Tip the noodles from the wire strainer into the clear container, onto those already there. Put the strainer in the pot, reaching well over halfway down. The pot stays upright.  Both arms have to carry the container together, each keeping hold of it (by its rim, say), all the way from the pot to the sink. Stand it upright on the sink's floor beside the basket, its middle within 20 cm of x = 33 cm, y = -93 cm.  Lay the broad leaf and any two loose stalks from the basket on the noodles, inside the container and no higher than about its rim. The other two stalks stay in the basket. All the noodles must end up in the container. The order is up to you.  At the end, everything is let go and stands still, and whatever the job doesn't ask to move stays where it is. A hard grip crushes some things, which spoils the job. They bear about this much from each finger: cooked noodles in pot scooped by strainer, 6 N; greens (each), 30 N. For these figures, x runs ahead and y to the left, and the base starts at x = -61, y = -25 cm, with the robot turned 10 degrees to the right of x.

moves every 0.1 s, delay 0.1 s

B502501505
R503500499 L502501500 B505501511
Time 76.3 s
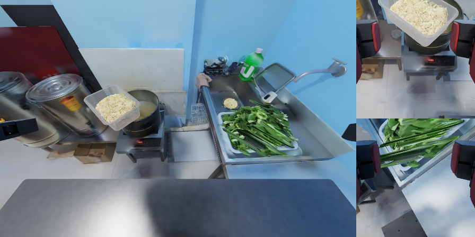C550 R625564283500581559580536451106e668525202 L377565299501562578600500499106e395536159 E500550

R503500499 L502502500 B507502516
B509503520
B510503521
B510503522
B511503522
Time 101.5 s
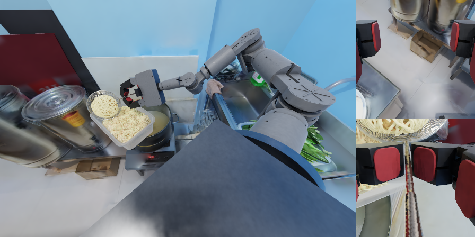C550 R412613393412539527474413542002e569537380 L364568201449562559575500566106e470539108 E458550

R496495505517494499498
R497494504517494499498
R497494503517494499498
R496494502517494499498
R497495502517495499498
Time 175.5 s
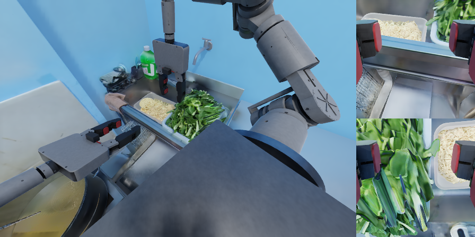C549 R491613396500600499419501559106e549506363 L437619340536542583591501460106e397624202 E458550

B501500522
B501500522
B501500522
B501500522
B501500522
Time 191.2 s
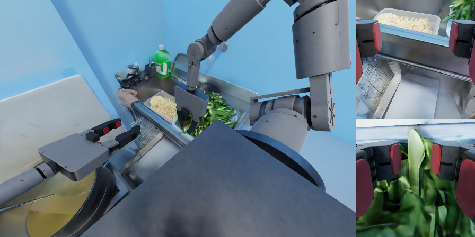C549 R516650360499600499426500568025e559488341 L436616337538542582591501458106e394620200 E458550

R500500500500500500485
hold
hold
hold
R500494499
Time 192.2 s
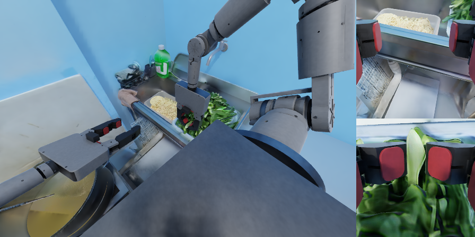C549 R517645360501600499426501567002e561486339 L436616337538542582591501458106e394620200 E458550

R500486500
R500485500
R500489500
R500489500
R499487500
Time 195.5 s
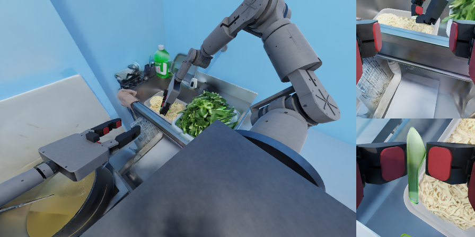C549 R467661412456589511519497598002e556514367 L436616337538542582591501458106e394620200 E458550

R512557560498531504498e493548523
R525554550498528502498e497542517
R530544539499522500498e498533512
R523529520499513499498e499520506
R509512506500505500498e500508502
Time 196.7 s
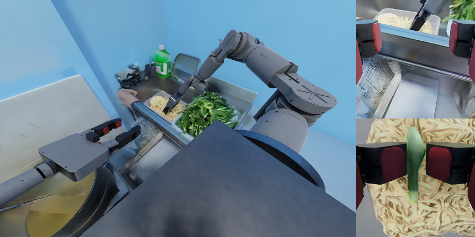C549 R478686436462588529560500580002e554535376 L437616337538542582591501458106e394620200 E458550

R500500500500500500511e495499498
R500501500500500500510
R500499501500501500511
R500500500500500500509
R500500500500500500508
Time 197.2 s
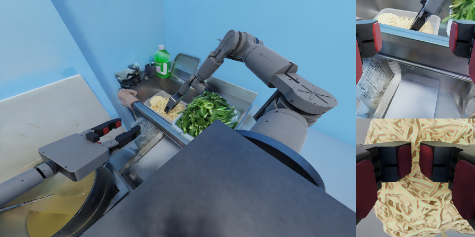C549 R478687436462588528561500579013e553535376 L437616337538542582591501458106e394620200 E458550

R500500500500500500508
R500498500500500500529
R501498500500500500528
R500497500500500500523
R500496500500500500539
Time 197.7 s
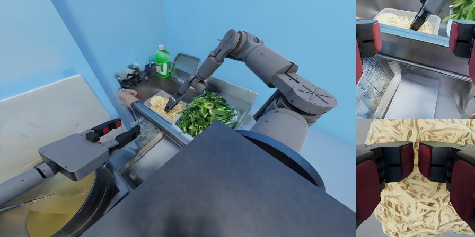C549 R478686436462588529561500580052e553533376 L437616337538542582591501458106e394620200 E458550

R500491500500500500524
R501488499500500500529
R501486499500500500522e503489497
R501485499500500500523
R501486499
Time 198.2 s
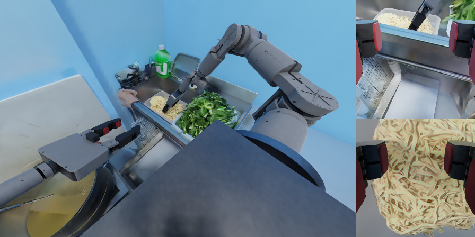C549 R478680435462588528561500580093e552529374 L436616337538542582591501458106e394620200 E458550

R501486499
R500485499500500500512
R500485499500500500520
R500486499
R501485499
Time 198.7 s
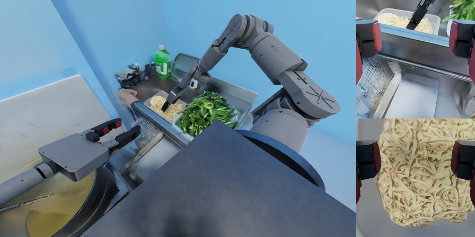C549 R479672435463588529561500579106e552523371 L437616337538542582591501458106e394620200 E458550

R501488499
R500494500
hold
hold
hold
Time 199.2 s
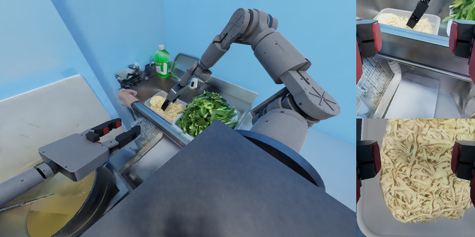C549 R479669435462588529561500579106e553518369 L437616337538542582591501458106e394620200 E458550

hold
R497496497500498500500e500497499
R492486486501491499500e503490495
R487474472502482499500e507480490
R485463457503474498500e511471485
R489456446505468496500e514465479
R498452435507462495500e519460473
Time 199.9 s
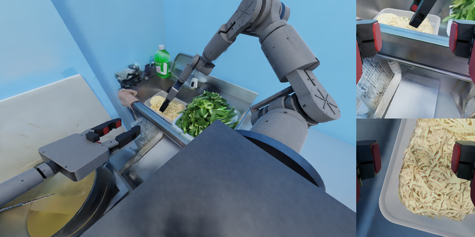C549 R473655417457589518528494596106e558508362 L436616337538542582591501458106e394620200 E458550

R511451426508458493500e524458467
R526452423508456492500e529459462
R545458422509454490500e533461457
R560464428510456489500e536465453
R574471434510457488500e538471450
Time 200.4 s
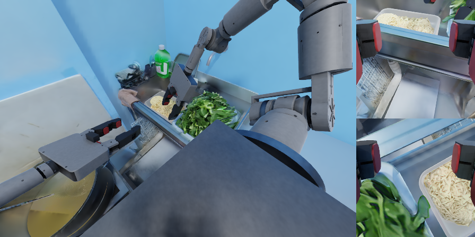C549 R491632377466594498448482583106e572489343 L437616337538542582591501458106e394620200 E458550

R581477445508460487500e537479452
R584481455508464486500e536485454
R583486464507468486500e534490456
R574488474505473488500e530495462
R563492480504479489500e525499469
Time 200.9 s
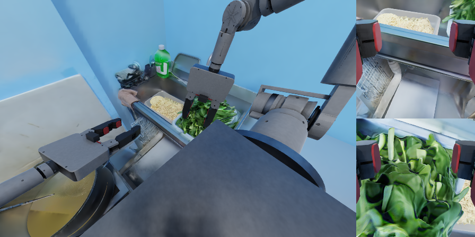C549 R534623353492600496405493532106e589480321 L437616337538542582591501458106e394620200 E458550

R546493488503485492500e519500476
R527496494502491496500e511501486
R510499498501497499500e505500494
hold
hold
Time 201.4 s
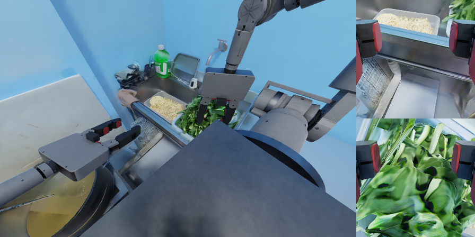C549 R547621350499600499402500518106e595480312 L437616337538542582591501458106e394620200 E458550

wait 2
R495503499500503500480
R491507498500507500480
R489509498500508500506
R489510498500508500508
R491508498500506500500
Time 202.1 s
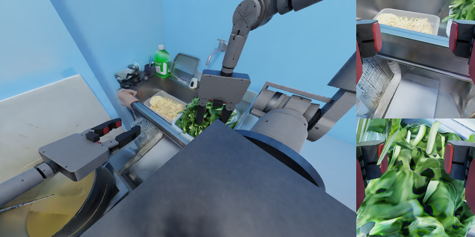C549 R544625350500600500404500528085e590479313 L437616337538542582591501458106e394620200 E458550

R492508498500506500484
R492510498499507500492
R492511498499506500518e489500509
R491510499500506500500
R492510499500506500511
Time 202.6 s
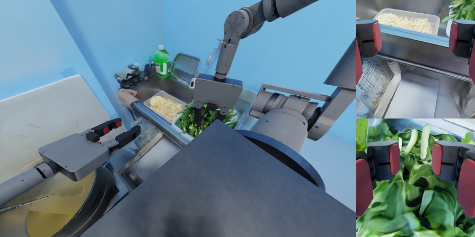C549 R539630349500600499408500539070e583478316 L437616337538542582591501458106e394620200 E458550

R493511498500505500490
R494513498500504500483
R495513499500504500512
R495513499500504500500
R496511499500504500500
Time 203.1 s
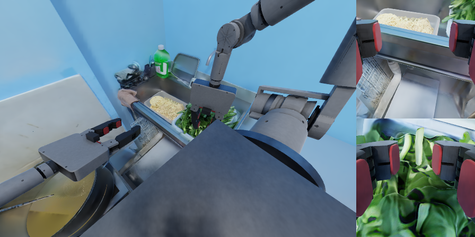C549 R536636348500600499411500546044e577478319 L437616337538542582591501458106e394620200 E458550

R497511499500502500496e495502512
R498513499500501500500e496503514
R499514499500501500506
R499513500
R499513500500501500507
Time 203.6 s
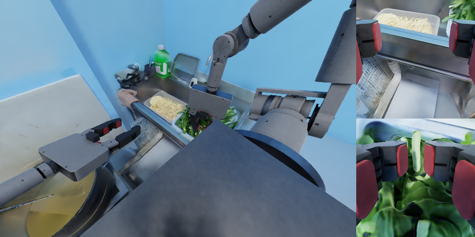C549 R535643348500600499412500548046e573479324 L437616337538542582591501458106e394620200 E458550

R500514500
R500514500
R500514499
R499519500
R500522500e490509522
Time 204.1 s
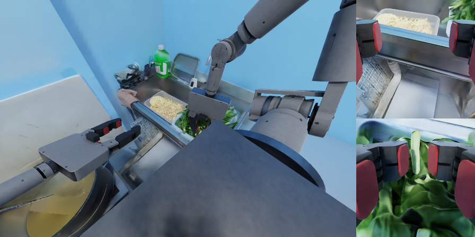C549 R535642347500600499412501548031e571480326 L436616337538542582591501458106e394620200 E458550

R500500500500500500509
R500500500
R500507501500500500507
R500502500500500500512
hold
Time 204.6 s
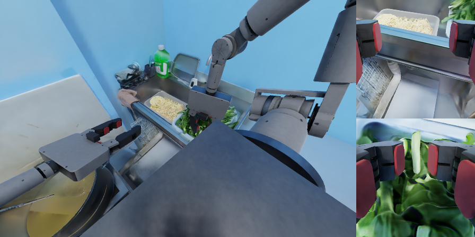C549 R535643347500600499413501549035e572480325 L437616337538542582590501457106e394620200 E458550

R500500500500500500506
R500500500500500500519
hold
R500500500500500500509
R500500500500500500510
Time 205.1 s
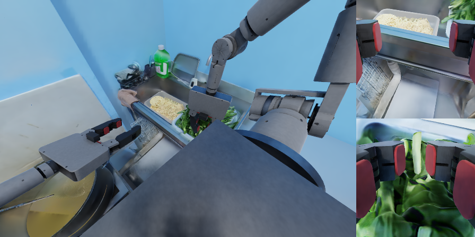C549 R535643347500600499413501549044e572480325 L437616337538542582590501457106e394620200 E458550

hold
R500500500500500500508
R500500500500500500509
hold
R500499500500500500509
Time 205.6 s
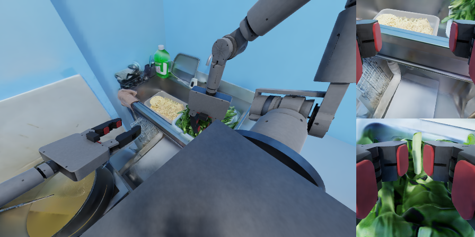C549 R535643347500600499413501549039e572480325 L437616337538542582590501457106e394620200 E458550

R500499500500500500505
hold
R500500500500500500513
R500500500500500500507
hold
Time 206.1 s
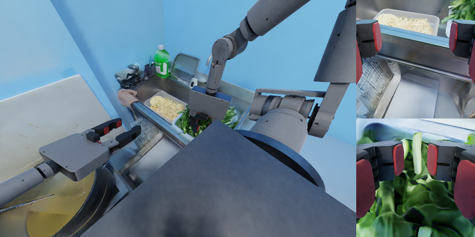C549 R535643347500600499413501549021e572480325 L437616337538542582590501457106e394620200 E458550

R500500500500500500516
hold
hold
R500500500500500500518
hold
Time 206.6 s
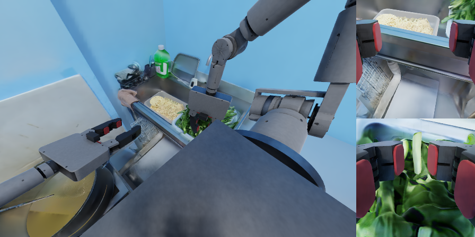C549 R535643347500600499413501549040e572480325 L437616337538542582590501457106e394620200 E458550

hold
R500499500500500500510
hold
hold
R500500500500500500513
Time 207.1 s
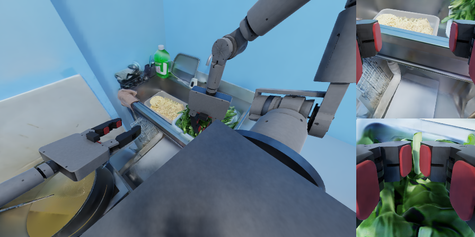C549 R535643347500600499413501549044e572480325 L437616337538542582590501457106e394620200 E458550

hold
hold
R500500500500500500518
hold
R500500500500500500506
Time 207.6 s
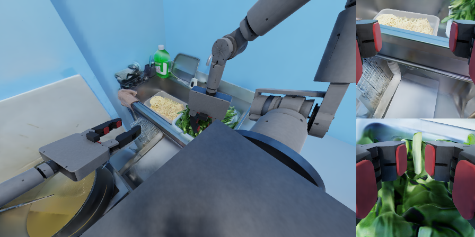C549 R535643347500600499413501549032e572480325 L437616337538542582590501457106e394620200 E458550

R500500500500500500512
hold
hold
R500500500500500500516
hold
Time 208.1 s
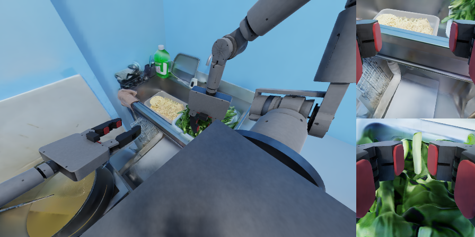C549 R535643347500600499413501549037e572480325 L437616337538542582590501457106e394620200 E458550

R500500500500500500506
R500500500500500500514
hold
R500499500500500500506
R500499500500500500511
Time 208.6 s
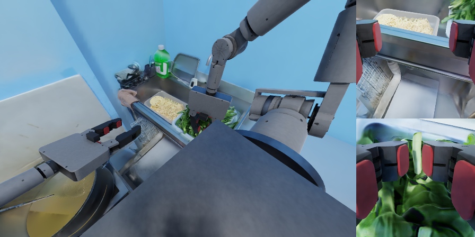C549 R535643347500600499413501549043e572480325 L437616337538542582590501457106e394620200 E458550

hold
R500500500500500500505
R500500500500500500515
hold
R500500500500500500507
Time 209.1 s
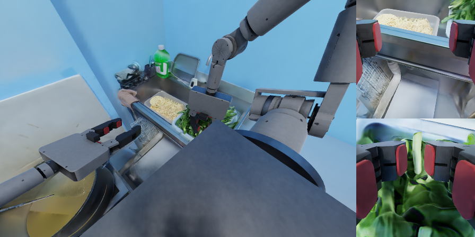C549 R535643347500600499413501549028e572480325 L437616337538542582590501457106e394620200 E458550

R500500500500500500512
hold
R500500500500500500505
R500500500500500500515
hold
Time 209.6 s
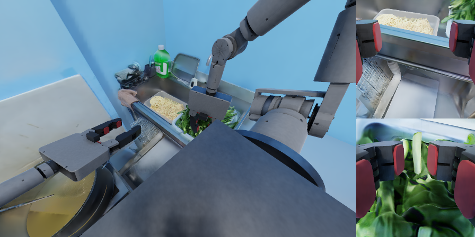C549 R535643347500600499413501549035e572480325 L437616337538542582590501457106e394620200 E458550

R500500500500500500508
R500500500500500500512
hold
R500499500500500500512
hold
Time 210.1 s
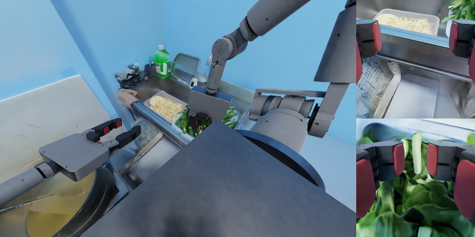C549 R535643347500600499413501549043e572480325 L437616337538542582590501457106e394620200 E458550

hold
R500500500500500500514
hold
hold
R500500500500500500513
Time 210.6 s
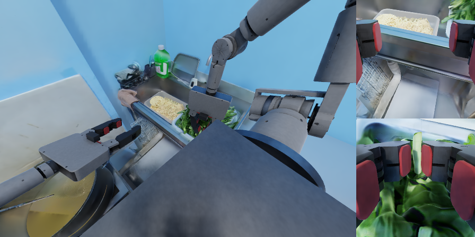C549 R535643347500600499413501549040e572480325 L437616337538542582590501457106e394620200 E458550

R500500500500500500508
hold
R500500500500500500513
R500500500500500500507
hold
